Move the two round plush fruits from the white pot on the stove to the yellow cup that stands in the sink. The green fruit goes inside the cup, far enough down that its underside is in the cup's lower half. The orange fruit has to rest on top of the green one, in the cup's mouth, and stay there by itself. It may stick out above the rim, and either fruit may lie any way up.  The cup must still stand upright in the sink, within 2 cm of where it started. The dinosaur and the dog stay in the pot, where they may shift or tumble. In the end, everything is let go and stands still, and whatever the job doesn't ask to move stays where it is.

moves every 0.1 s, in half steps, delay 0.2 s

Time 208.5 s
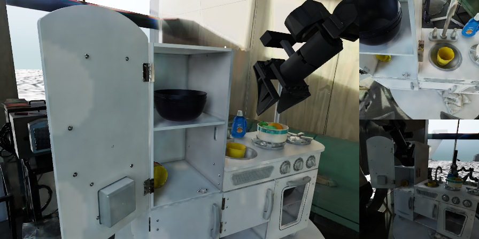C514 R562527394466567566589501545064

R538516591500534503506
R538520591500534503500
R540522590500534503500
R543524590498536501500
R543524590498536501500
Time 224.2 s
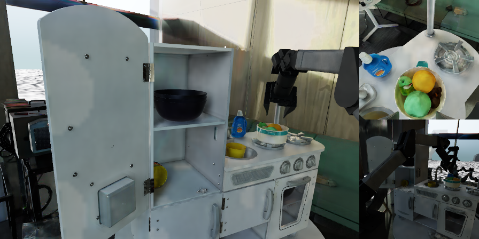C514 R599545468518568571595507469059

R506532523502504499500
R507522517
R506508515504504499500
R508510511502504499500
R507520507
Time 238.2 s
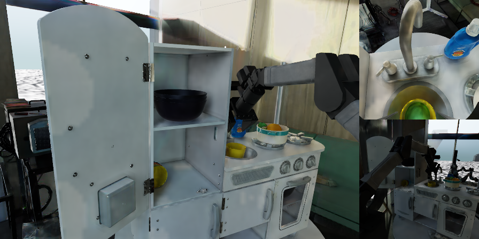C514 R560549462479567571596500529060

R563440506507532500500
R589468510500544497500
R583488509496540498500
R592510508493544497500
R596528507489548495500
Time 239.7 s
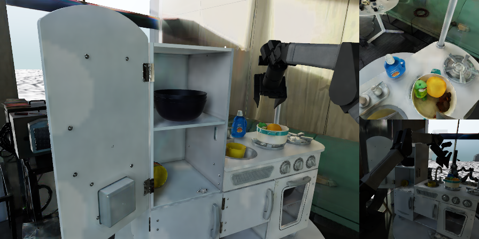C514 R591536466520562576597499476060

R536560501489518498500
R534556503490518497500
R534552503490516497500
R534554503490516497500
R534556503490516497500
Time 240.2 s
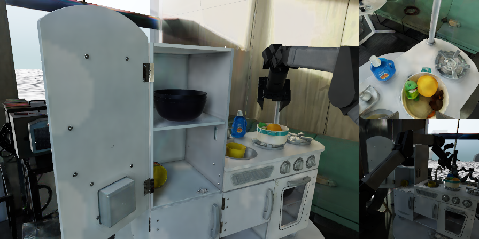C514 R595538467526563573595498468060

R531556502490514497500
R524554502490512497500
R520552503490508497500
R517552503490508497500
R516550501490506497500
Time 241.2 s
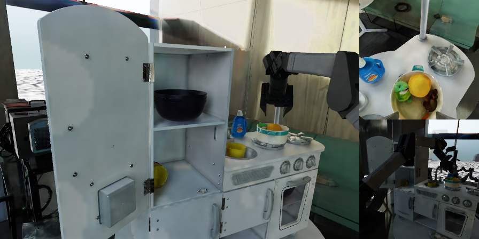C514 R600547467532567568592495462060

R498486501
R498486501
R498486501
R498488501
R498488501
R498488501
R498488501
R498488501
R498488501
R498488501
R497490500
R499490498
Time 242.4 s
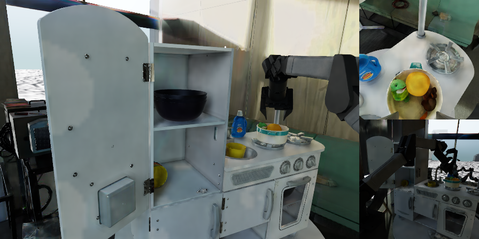C514 R600547467532566568592494462060

R500494500
R498498501
hold
R498504501
R497504500
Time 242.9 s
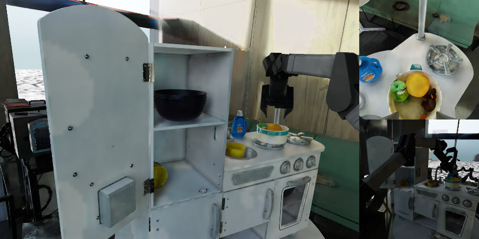C514 R600545467532565568592495462060

R508512519504498499500
R518520539509494499500
R527536555512492499500
R534554561510490497500
R529578553503492498500
R519602543495492496500
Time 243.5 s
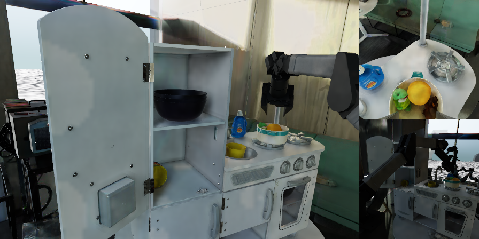C514 R604543473531558575593499463060

R504614526486492498500
R498612514483494497500
R496586508487496499500
R500566510492498499500
R501562514494498499500
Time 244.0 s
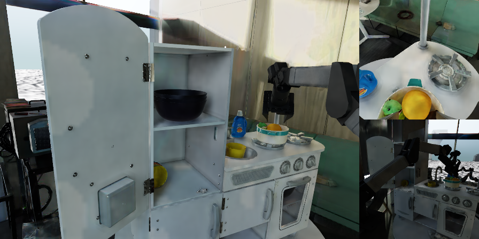C514 R605553477530560574594497465060

R504564519496498498500
R505566521498498497500
R507560517
R508552519
R511556519498498497500
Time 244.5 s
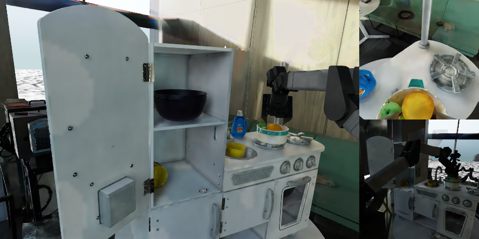C514 R605555479530558576594497465060

R512558516
R512560513496500495500
R512560513
R510562510495500496500
R509564506492500496500
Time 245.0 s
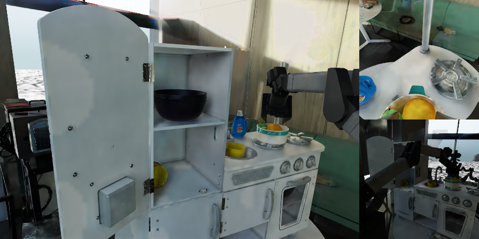C514 R606554482530555578594498466060

R510562503490500497500
R510562503490500497500
R510564500489500498500
R510562500489500498500
R509556499489500498500
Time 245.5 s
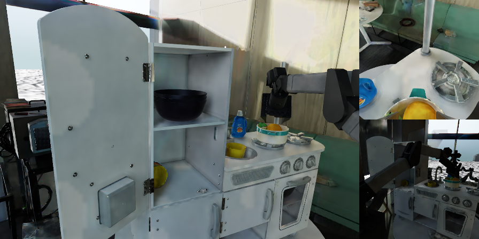C514 R606555483530554579594498466060

R504536499493500497500
R500506500
R497482500
R496480501
R496480501
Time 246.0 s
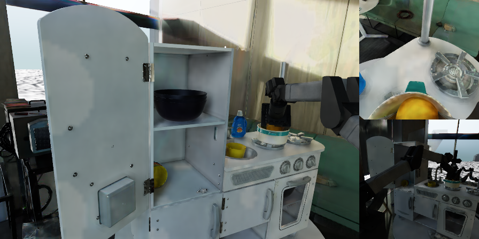C514 R608565482531558576594494466060

R496480501
R497480500
R497480500
R497482500
R498482501
R500482500
R500482500
R500484500
R500490500
hold
R502506499
R502510499
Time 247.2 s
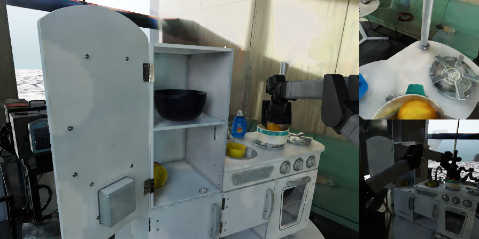C514 R608561483531556577594495466060

R500510500
R499512498
R499516498
R500518500496500501495
R500516500498500501495
R500510500498500501490
R500516500498500501490
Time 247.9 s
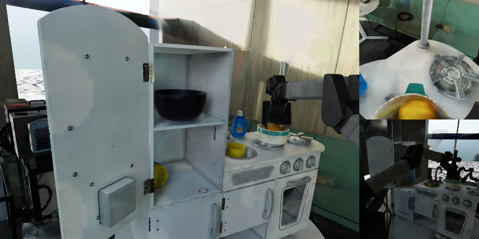C514 R608562482531557576594495466053

R498516501498500501490
R498516501498500501490
R497514500498500501495
R498514501498500501490
R498514501498500501495
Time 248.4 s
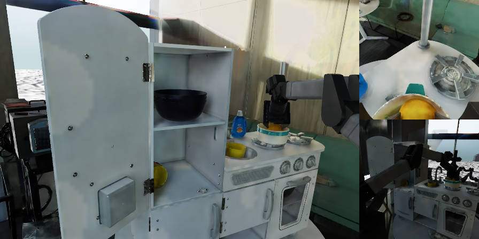C514 R608562482531557576594495466047

R500514500498500501495
R502512506502500499495
R505510514503500498505
R504508512
R506506518508500497500
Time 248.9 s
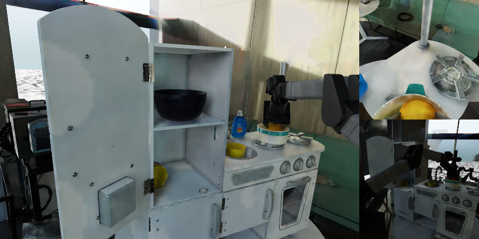C514 R608562483531556577594495466047

R507504520509500496500
R510504520509500496500
R511508519506500495500
R514510519505500494500
R514512517505500494500
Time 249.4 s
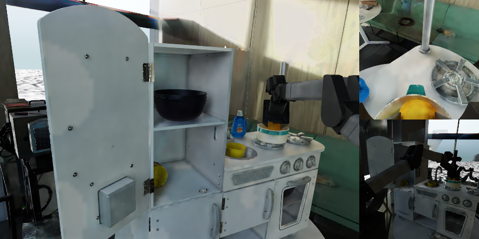C514 R608561485531552579594496466047

R515512514504502495500
R514506509
R515510507
R515510507
R514510505
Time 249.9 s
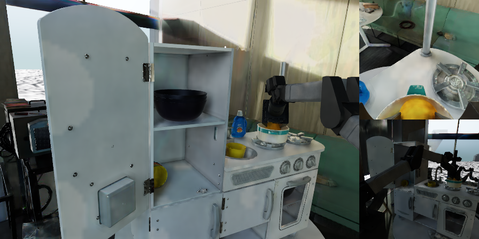C514 R608561487531551581594496467047

R514510505
R511504502
R508498501
R504496502
hold
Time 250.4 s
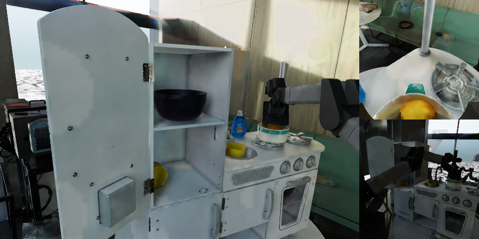C514 R609563487532550580594495466047

hold
R498502497
R498504497
R498504497
R498504497
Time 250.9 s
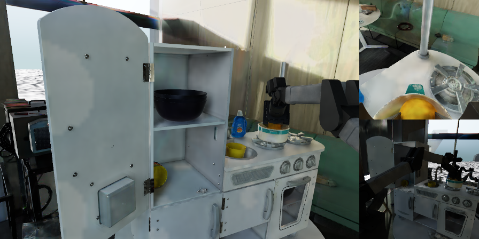C514 R610562488533549581594495465047

R498504497
R498504497
R498504497
R498504497
R498504497
R498502497
R498502497
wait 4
R497496500
R498494501
R498494501
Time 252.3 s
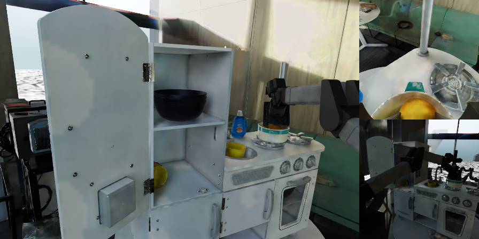C514 R610563487533550580594494465047

R498494501
R498470501506498501500
R498446501510498500500
R498404501517500503500
R498362501524500502500
R498326501531500502500
R498344501528498502500
R499336498531500502500
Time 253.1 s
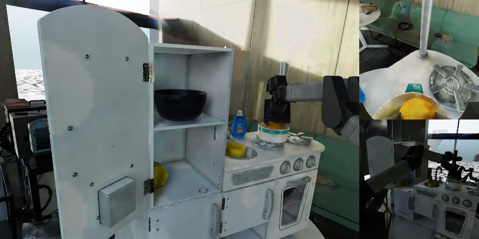C514 R610553487533546583594496465047

R491350491527496503500
R485358486524494502500
R462384478514484502500
R442408470504476502500
R422446463491470501500
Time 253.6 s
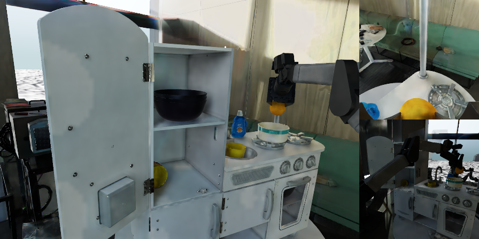C514 R609531485530537588594502467047

R404480459484464502500
R413494464484468502500
R416498462483466500500
R421496458483466500500
R434490459486470501500
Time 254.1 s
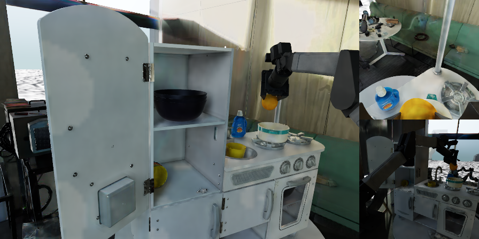C514 R594533480513547587599500485047

R428492458486470501500
R422498457487468499500
R424502459487470499500
R424510459487468499500
R425514461489468498500
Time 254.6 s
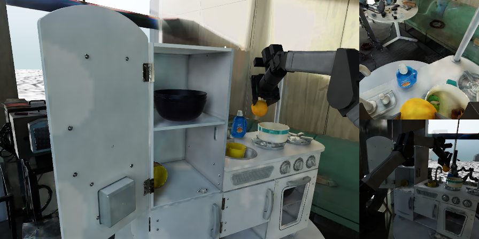C514 R583538473500557582600499500047

R428522461489468498500
R429524460488468497500
R429522463490468497500
R430520464492470499500
R441536469489474498500
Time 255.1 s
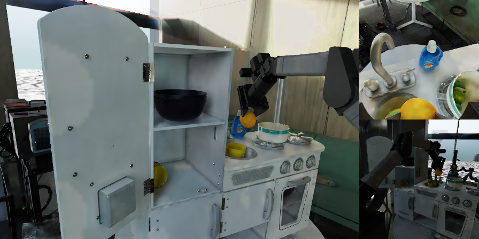C514 R569549465486568572598499520047

R450540475489478498500
R467528485494484499500
R479544491492490499500
R488556494490492497500
R488544501494494499500
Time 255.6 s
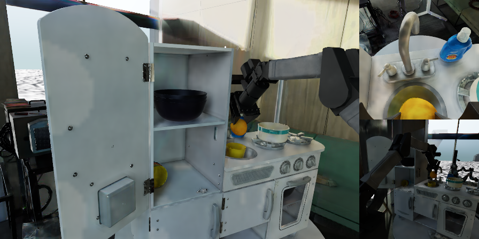C514 R562555460479572566595500530047

R490550503493496497500
R490556503493496497500
R490558503493496497500
R490550503493496497500
R489542505
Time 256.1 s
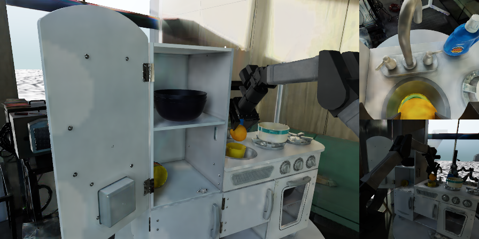C514 R562560460480575563595500531047

R489538505
R489534505497496500500
R489534505
R489534508497498500500
R489530508
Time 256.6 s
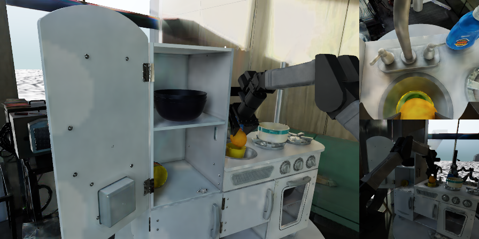C514 R562565459480577561595500531047

R489528508
R489518508
R489508508
R490506510
R490506510
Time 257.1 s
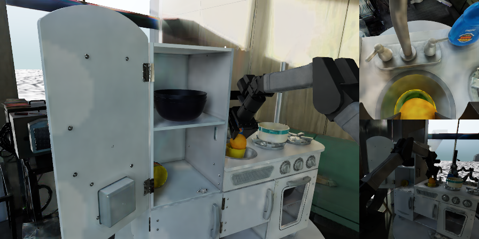C514 R562568459481578559595500531047

R490506510
R490504507
R493500507
R495496506
R497496507
R501496504
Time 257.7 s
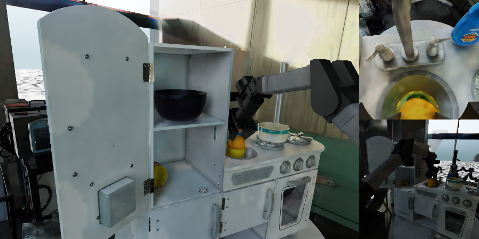C514 R561569459480578559595500532047

hold
hold
hold
hold
hold
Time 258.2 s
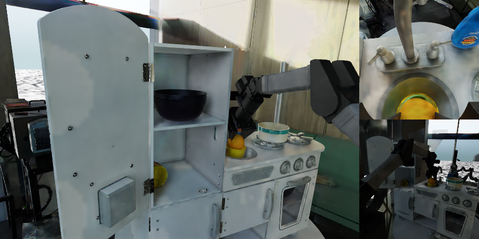C514 R561568460480578560595500532047

R502502499500500500527
R502500499500500500527
R502502499500500500518
hold
R503502498
R502504496
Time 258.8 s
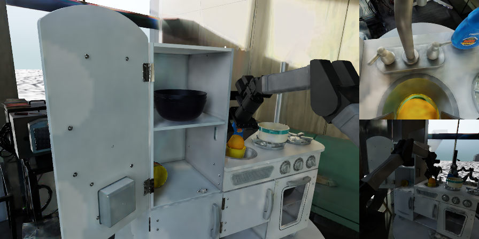C514 R560568460479577560595500532074

R500480497503500500500
R499458498507500503500
R500420500512500503500
R501382502521500505500
R504352495522500506500
R507334485525500507500
R511358467512500503500
R514396455502500499500
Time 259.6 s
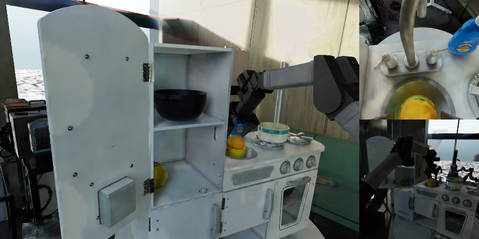C514 R560558461478573565595500532074

R517438448490500497500
R519464447486500495500
R516468454489500495500
R514460461493500497500
R513452463496500498500
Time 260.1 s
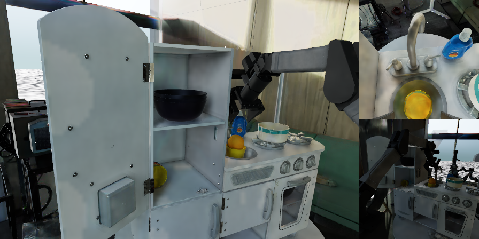C514 R562549455479575563595500533074

R513450463496500498500
R511450465
R511448465497502500500
R511448467497502500500
R512452472
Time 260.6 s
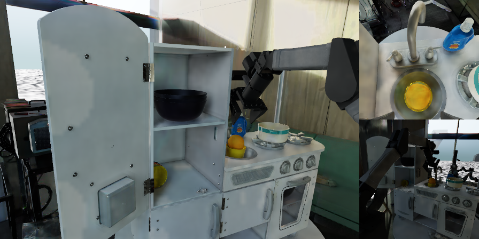C514 R563548452479577560594500533074

R508454477
R506452484
R505450486
R505450489506502501500
R505450489506502501500
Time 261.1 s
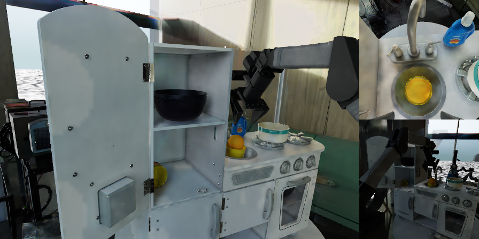C514 R564549450480579558594500533074

R504452492507500503500
R504462495506500501500
R502480499
hold
R502518499
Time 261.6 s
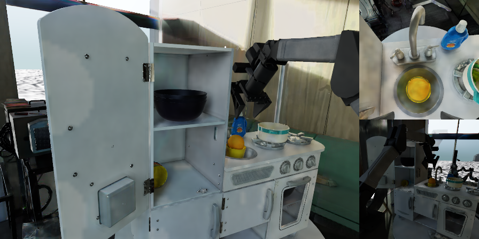C514 R564540449479576561594500533074

R502524496
R502522499
R500522500
R500520500
R500520500
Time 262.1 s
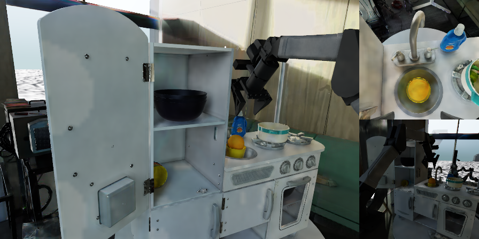C514 R564540448479577561594500533074

R500520500
R500518500
R500516503
R500512503
R500508503
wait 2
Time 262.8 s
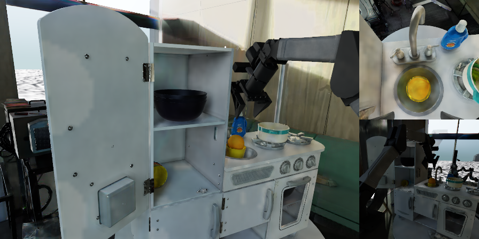C514 R564542448480578559594500533074

hold
hold
hold
hold
hold
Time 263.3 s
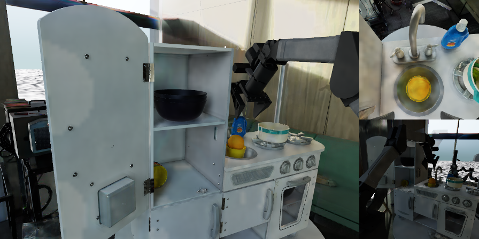C514 R564542448480578559594500533074

hold
hold
hold
hold
hold
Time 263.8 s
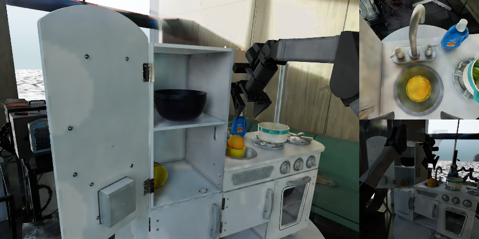C514 R564542448480578559594500533074

hold
hold
hold
hold
hold
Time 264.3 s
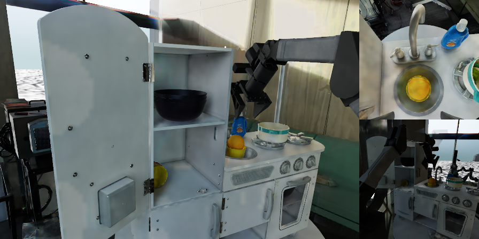C514 R564542448480578559594500533074

done
